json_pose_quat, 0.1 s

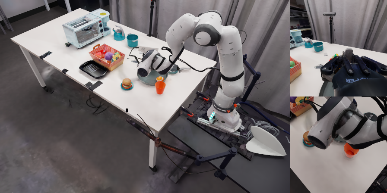R 621 -41 198, 48 -85 -19, -87 -49 0, 24. Camera -198 919 1056, 47 -49 -73, -73 -69 0
{"arm": {"position": [0.621, -0.041, 0.198], "rotation": [0.320, 0.668, -0.389, 0.548], "gripper": 0.024}}

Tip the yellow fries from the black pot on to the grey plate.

{"arm": {"position": [0.611, -0.026, 0.195], "rotation": [0.351, 0.622, -0.362, 0.599], "gripper": 0.000}}
